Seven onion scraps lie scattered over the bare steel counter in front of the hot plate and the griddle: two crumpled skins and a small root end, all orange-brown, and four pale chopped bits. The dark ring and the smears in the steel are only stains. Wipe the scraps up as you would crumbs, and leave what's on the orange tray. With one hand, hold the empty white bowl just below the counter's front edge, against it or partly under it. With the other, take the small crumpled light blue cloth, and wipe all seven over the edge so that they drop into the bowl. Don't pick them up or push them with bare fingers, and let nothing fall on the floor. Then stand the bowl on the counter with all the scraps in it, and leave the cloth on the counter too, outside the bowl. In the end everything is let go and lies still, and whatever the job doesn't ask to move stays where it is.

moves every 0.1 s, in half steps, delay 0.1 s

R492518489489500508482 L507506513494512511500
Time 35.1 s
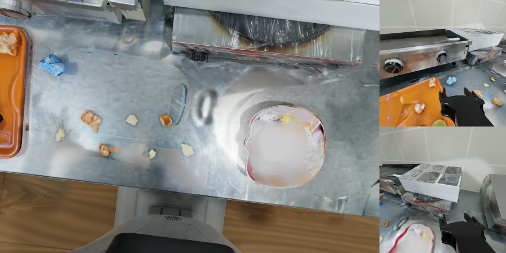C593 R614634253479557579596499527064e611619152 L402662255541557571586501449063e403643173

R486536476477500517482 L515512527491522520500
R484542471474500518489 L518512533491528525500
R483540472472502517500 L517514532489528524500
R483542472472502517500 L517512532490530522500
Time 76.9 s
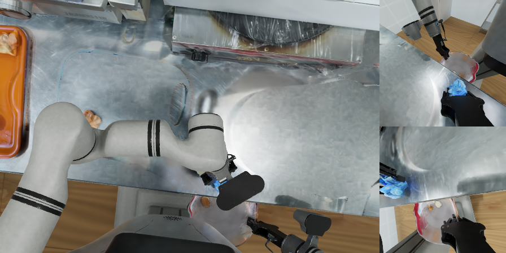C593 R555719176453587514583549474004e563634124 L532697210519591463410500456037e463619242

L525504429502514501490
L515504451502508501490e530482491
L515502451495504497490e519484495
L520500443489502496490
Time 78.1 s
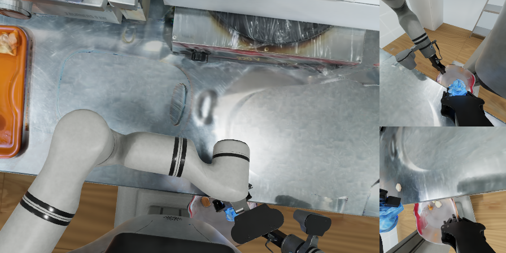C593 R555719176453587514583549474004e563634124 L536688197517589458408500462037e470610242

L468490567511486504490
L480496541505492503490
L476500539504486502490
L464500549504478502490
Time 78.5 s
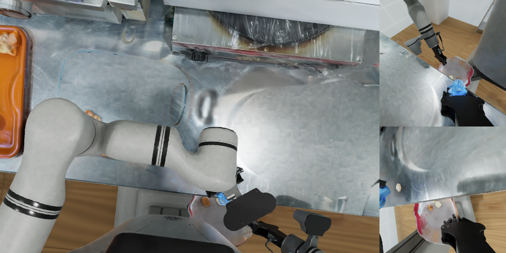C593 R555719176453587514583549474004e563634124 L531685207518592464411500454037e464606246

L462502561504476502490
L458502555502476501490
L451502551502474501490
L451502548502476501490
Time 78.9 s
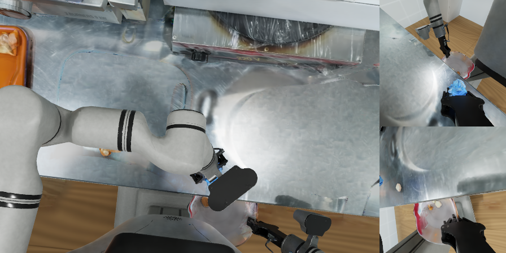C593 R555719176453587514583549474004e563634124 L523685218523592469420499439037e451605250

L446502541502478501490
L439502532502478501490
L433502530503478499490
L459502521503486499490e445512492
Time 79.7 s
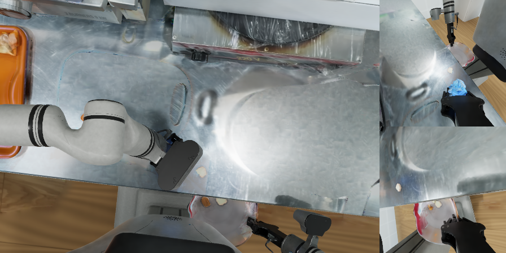C593 R555719176453587514583549474004e563634124 L499686228529593478440500420037e423606248

L458502506500488500490
L442500502501486498490
L426502505500482500490
L455500507500488500490e451504468
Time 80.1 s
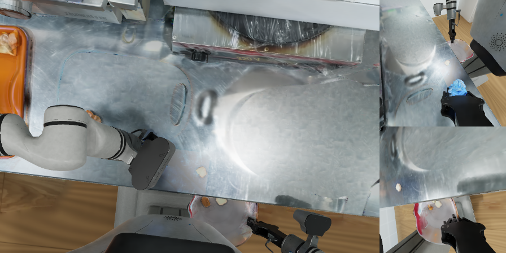C593 R555719176453587514583549474004e563634124 L488686229532593481448500415037e409604242

L456500505500490500490e451506464
L442500502501486498490
L426502502500482500490
L455502503498488499490
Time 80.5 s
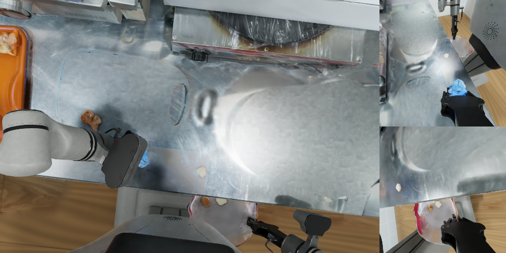C593 R555719176453587514583549474004e563634124 L477685230534593484456501410037e397603233

L455502503498488499490
L443500503499484497490
L426502502500482500490
L454500500500488500490
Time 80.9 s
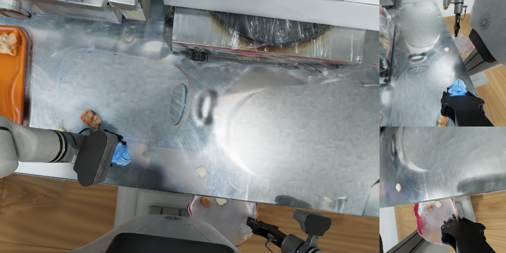C593 R555719176453587514583549474004e563634124 L465686231536592488465501406037e387600222

L456500501497486501490e474492452
L443498503499486497490e470486433
L431504501498482499490
L454502500497486501490
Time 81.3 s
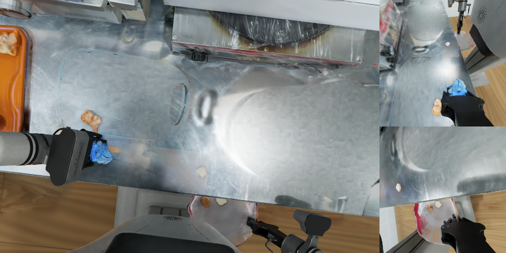C593 R555719176453587514583549474004e563634124 L454686231538592491473501404037e381596210

L463500500498490499490
L464500503499492497490
L465502501498490499490
L474500502498492499490
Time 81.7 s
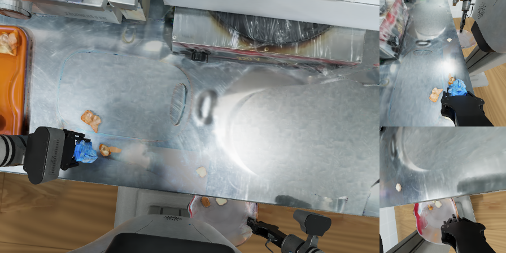C593 R555719176453587514583549474004e563634124 L446686232539592492480501402037e378592202

L479500500498492499490
L482500499
L486500501
L489500503500496500490
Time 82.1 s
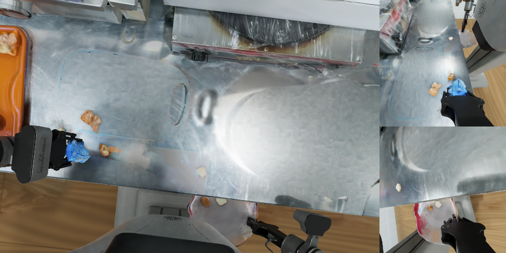C593 R555719176453587514583549474004e563634124 L441686232540591493484500401037e378591198

L491500500
L491500500
L490500501500496500490
L490500501
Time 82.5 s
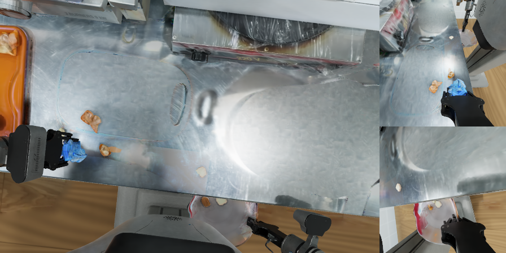C593 R555719176453587514583549474004e563634124 L439686232540591494486500401037e377590197

L495500502e498508492
Le498508495
hold
hold
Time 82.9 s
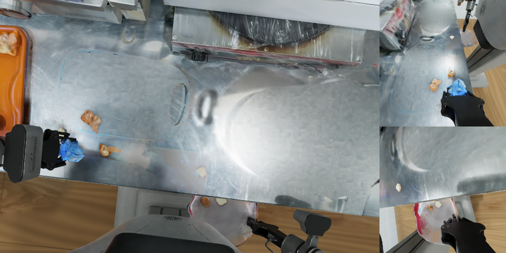C593 R555719176453587514583549474004e563634124 L438685232540591494487500401037e377591195

hold
L514528492500490500490
L528554483500482500490
L527546480501488498490
L541526493
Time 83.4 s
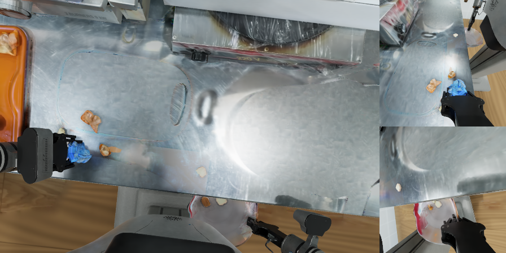C593 R555719176453587514583549474004e563634124 L441692230540592498495499400037e377595195

L557518497
L572508501
L574500502
L556498501
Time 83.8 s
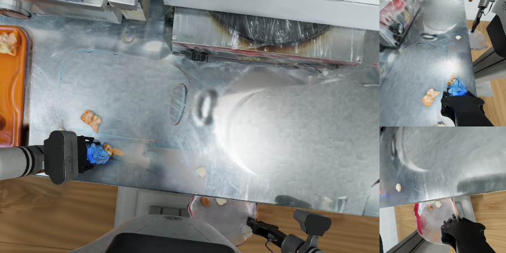C593 R555719176453587514583549474004e563634124 L452696229540592498498499400037e379603200

L555498500e518546530
L565498497501500498490e525558537
L573496499501502494490
L572496498501504494490
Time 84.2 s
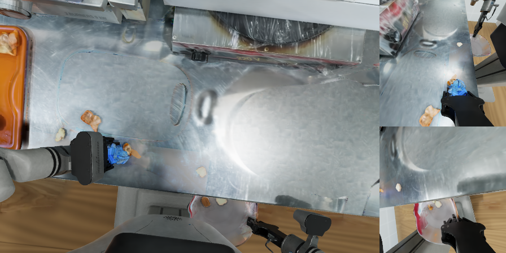C593 R555719176453587514583549474004e563634124 L465696229541591499498499400037e383612207

L574496498502504492490
L573496497501504489490
L570498497501502498490
L572500498502502508490
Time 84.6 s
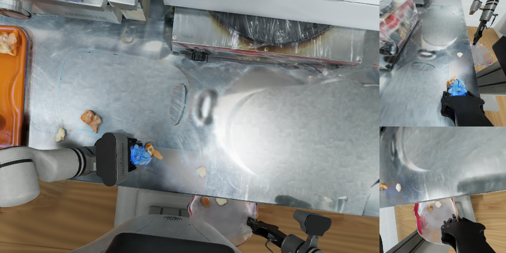C593 R555719176453587514583549474004e563634124 L479695228545589499498499400037e391621215

L574498498502506508490e593550572
L573498497503506504490e589544554
L574498498
L571498496
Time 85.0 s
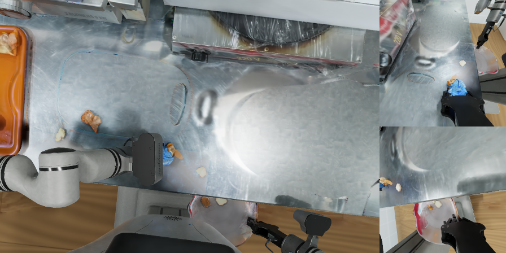C593 R555719176453587514583549474004e563634124 L493696228541591499498500400037e407630228

L570496497
L571498496
L569498495
L560498494500516500490
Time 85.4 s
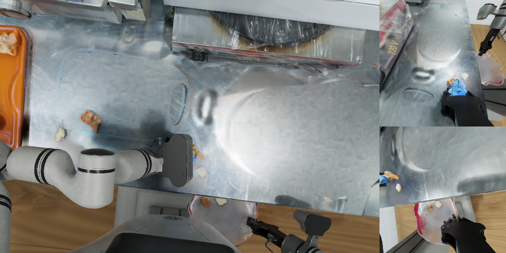C593 R555719176453587514583549474004e563634124 L507696228541591499498500400037e422634234

L552498497500530500490e556492522
L542496498500534500490e542488519
L531496494500536500490
L526496494500536500490
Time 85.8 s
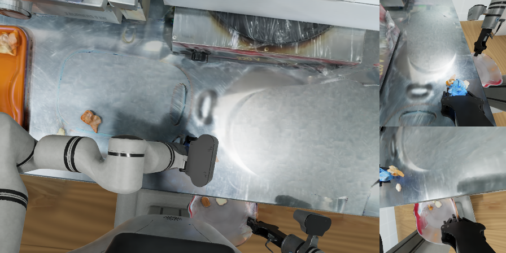C593 R555719176453587514583549474004e563634124 L516696227539592491476500403037e433632238

L526496494498536499490
L525496491499536497490
L524496490499534497490
L523496487500534500490
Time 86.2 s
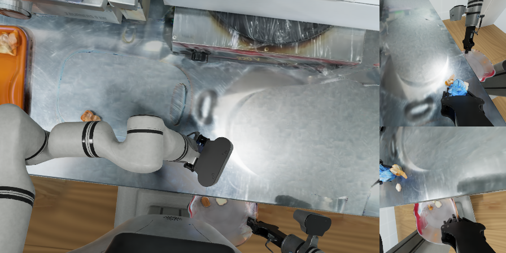C593 R555719176453587514583549474004e563634124 L521696226535591480451500413037e440628241

L523496487500536500490
L523496483500536500490
L523496483500534500490
L527496472498536499490
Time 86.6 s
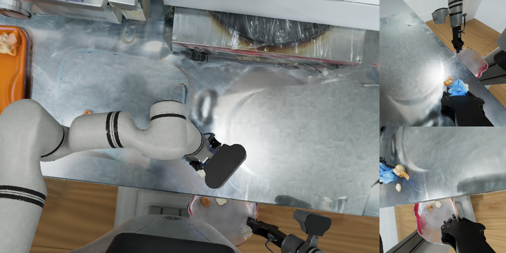C593 R555719176453587514583549474004e563634124 L525696224529591472430500429037e449625243

L532498463500536500490
L536498451500538500490
L538496443500538500490
L535496437499532502490
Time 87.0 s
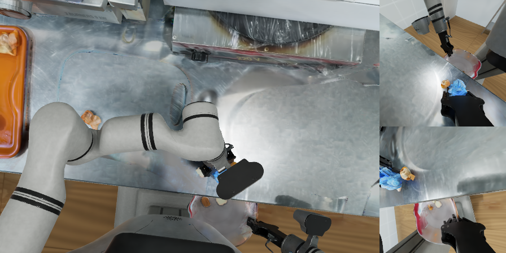C593 R555719176453587514583549474004e563634124 L531696216521591465413500450037e461621241

L531498431500528500490e562472482
L521498450500518500490e539472492
L521498454500508500490
L525500443
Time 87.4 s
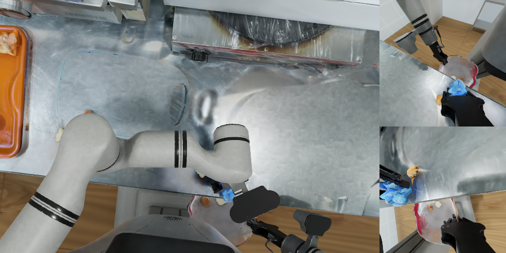C593 R555719176453587514583549474004e563634124 L537695205514591462407500464037e472617238

L517500452
L516500454495502497490
L523498442491500495490e517488494
L516498454493502496490e514478499
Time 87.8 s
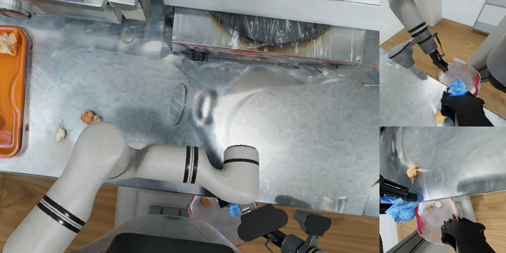C593 R555719176453587514583549474004e563634124 L541695194515590459407500464037e476617236

L510480478495502497490
L510466485495500497490
L498464512500498500490
L480472548508496502490
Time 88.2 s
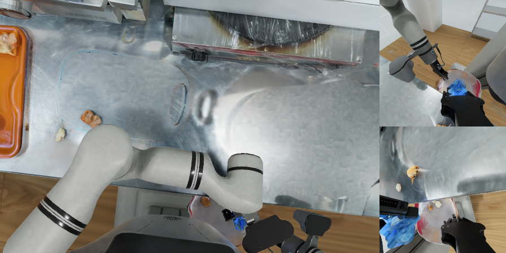C593 R555719176453587514583549474004e563634124 L543691189517588455407500464037e477614236

L477474567511494504490e478452531
L487484541506498501490e489462519
L478488536506490501490
L457492540505480503490
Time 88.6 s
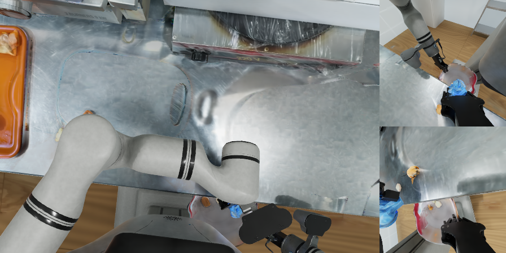C593 R555719176453587514583549474004e563634124 L539687199516590461408500461037e473607241

L459494550506480501490
L453496545504476500490
L446498541503470499490
L460502531502480501490
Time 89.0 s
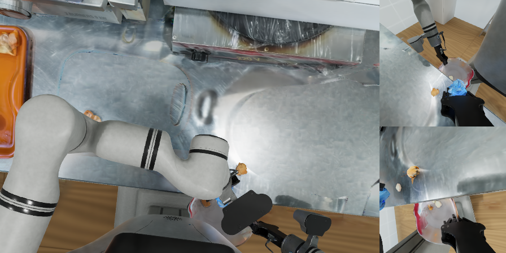C593 R555719176453587514583549474004e563634124 L529685207521592467416500445037e461605247

L460500531502478501490
L448500533501470498490
L458502531501480498490
L462500527501480498490
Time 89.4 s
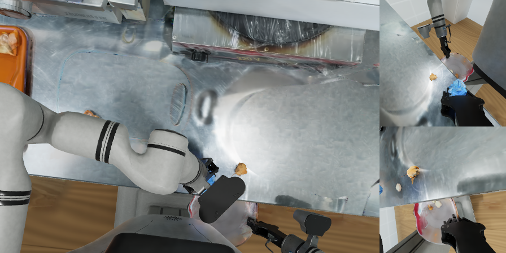C593 R555719176453587514583549474004e563634124 L519686213527592472427500431037e446605251

L460498526501476498490
L457502529500478500490
L477502517500488500490e463512496
L481502514500490500490e469512494
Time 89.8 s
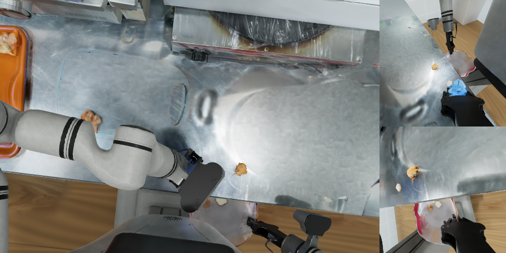C593 R555719176453587514583549474004e563634124 L512686218531592476438500421037e435604251

L480498512498490499490
L479500513499490497490
L485498510499490497490
L486500508500492500490
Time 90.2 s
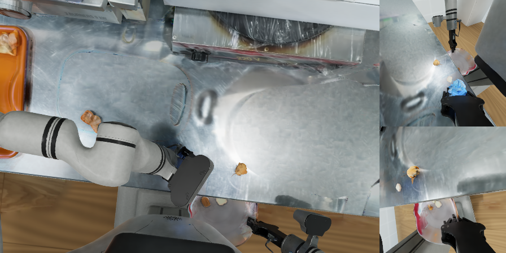C593 R555719176453587514583549474004e563634124 L508686220533592477444500417037e428606249

L491500509500494500490
L492498507
L492498507501496498490
L493498505501494498490
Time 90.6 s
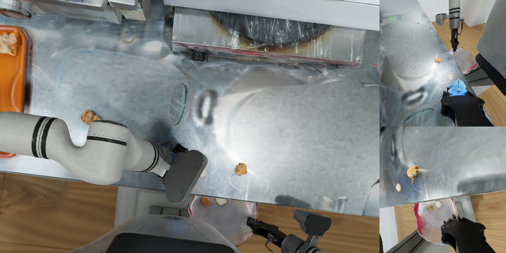C593 R555719176453587514583549474004e563634124 L506686222534591479447500415037e425606249

L493500505
L495500504
hold
hold
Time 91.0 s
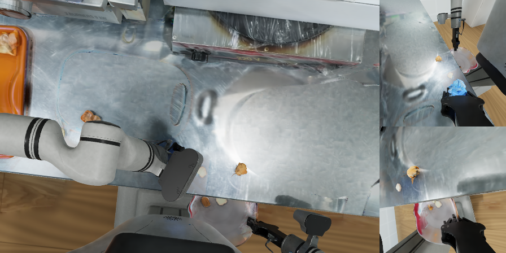C593 R555719176453587514583549474004e563634124 L504686222535591480450500414037e423606248

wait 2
L511526492
L523554487500498500490
L522554485
L535536478
